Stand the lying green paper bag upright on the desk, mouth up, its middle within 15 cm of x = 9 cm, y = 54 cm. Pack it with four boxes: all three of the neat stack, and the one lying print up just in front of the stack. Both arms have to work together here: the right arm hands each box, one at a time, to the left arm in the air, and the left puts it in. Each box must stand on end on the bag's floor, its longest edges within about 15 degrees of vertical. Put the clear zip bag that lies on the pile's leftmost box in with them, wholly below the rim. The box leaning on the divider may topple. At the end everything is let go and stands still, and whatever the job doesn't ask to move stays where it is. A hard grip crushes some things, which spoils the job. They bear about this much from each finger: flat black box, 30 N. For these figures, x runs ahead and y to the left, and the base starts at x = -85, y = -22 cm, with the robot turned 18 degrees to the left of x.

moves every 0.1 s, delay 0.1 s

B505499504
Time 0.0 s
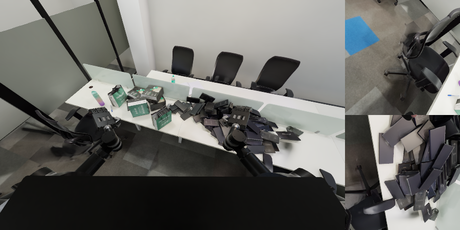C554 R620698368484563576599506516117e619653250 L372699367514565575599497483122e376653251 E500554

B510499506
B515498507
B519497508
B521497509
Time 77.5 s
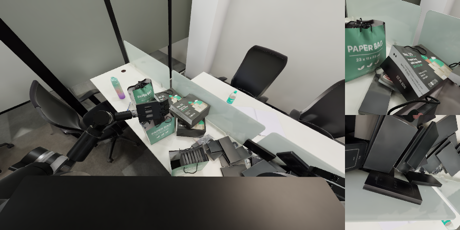C553 R667649255435576491487501599102e686550187 L466665380543590502452524416092e375642278 E500554

hold
hold
L509486485500505500511
L517473470500511500511
L519468467501512501500
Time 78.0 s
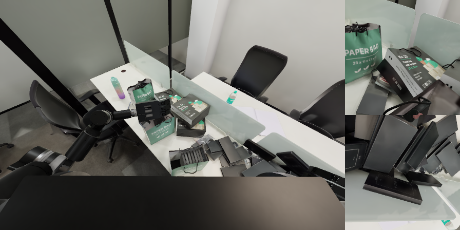C553 R667649255435576491487501599102e686550187 L469659375543590499447524419102e374641279 E500554

L519467467501511501500
L519467466502512500500
L519467467502512500500
L519467467501512501500
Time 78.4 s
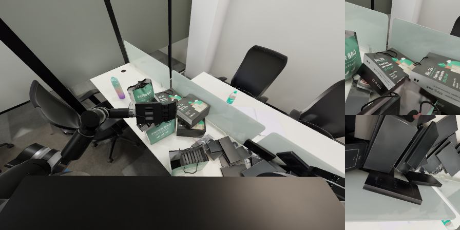C553 R667649255435576491487501599102e686550187 L478646361541591493433525430103e372639282 E500554

L520467466501512500500
L520467466501512500500
L520467466501511500500
L520467467502511500500
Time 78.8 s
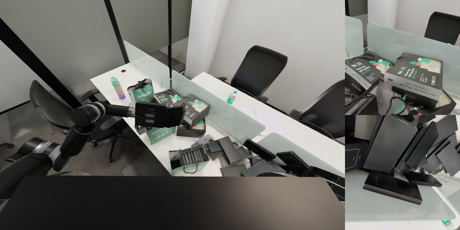C553 R667649255435576491487501599102e686550187 L487632346539591486422525443103e374635289 E500554

L520467466502512500500
L520467466501512500500
L520467466501512501500
L520467466502512501500
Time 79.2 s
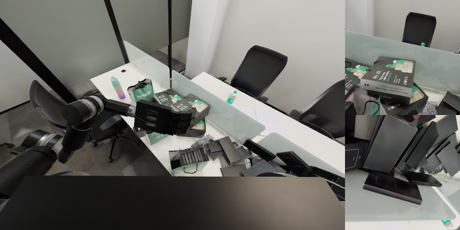C553 R667649255435576491487501599102e686550187 L496618331535591481413525458103e379629296 E500554

L520466466502512500500
L520467466501512500500
L521467466501512500500
L512480481501507500500
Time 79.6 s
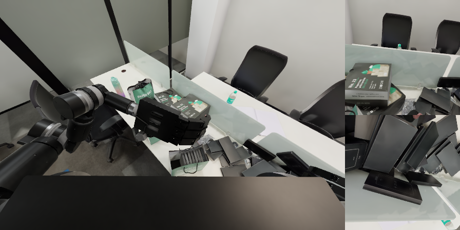C553 R667649255435576491487501599102e686550187 L504604316531592476406525475103e388621305 E500554

L503494496
hold
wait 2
R501502499e499503498
R504507499e499509497
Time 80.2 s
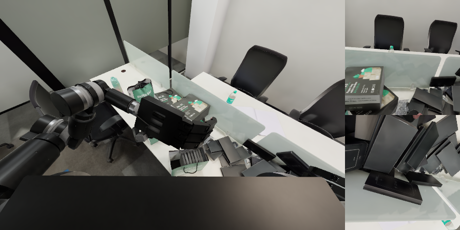C553 R667649255435576491487501599102e686551187 L506601314530592475406525479103e391618307 E500554

R508513500501501500500e500518497
R511519501e501526496
R513525502501501500500e501534497
R514530504e501539500
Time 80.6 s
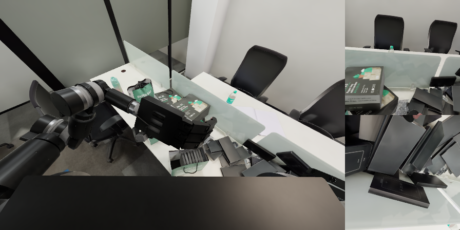C553 R671656254435576492488500599102e687560186 L506601314530592475405525479103e391618307 E500554

R515533506502501500500e502543504
R515535509e502545508
R514536511e502545512
R513534514500500501500e502543516
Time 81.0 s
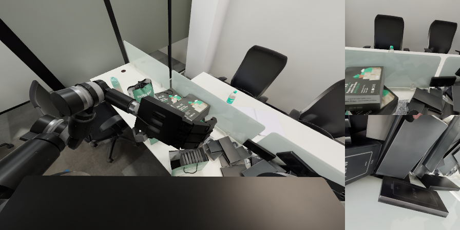C553 R677671257435576494489499599102e687577188 L506601314530592475405525479103e391618307 E500554

R512531516e502540519
R512528518499500500500e502535520
R511523517e501529520
R509518515e501523518
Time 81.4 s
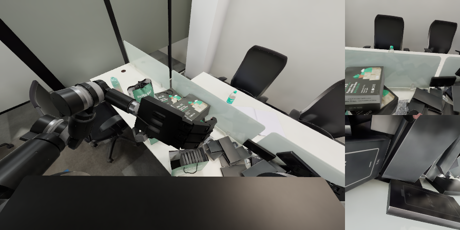C553 R682684262434575493489501599102e688593195 L506601314530592475405525479103e391618307 E500554

R506513512500499500500e501516514
R504507507e501509509
R502502503e500502502
hold
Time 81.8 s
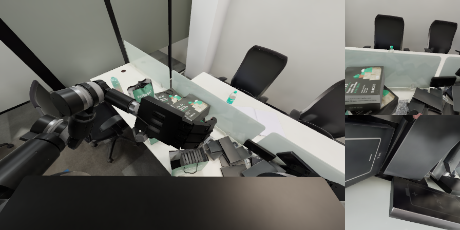C553 R684688266434575492489501599102e688599200 L506601314530592475405525479103e391618307 E500554

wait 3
R500501500
R500502500
R499503500
R499503500
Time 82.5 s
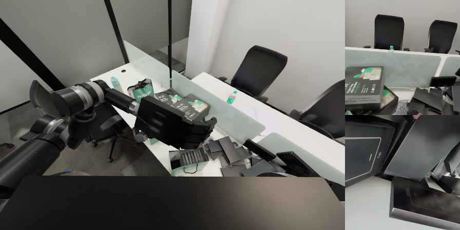C553 R684689266434575492488501599102e688600201 L506601314530592475405525479103e391618307 E500554

R500502500
R500502500
R499503500
R499503500
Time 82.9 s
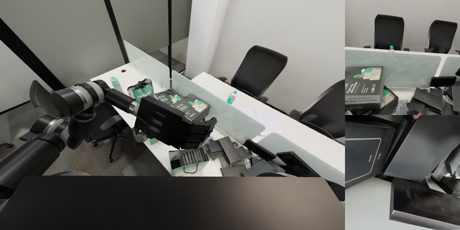C553 R684690266434575492489501599102e688601201 L506601314530592475405525479103e391618307 E500554

R499503500
R500502500
R500502500
R499503500
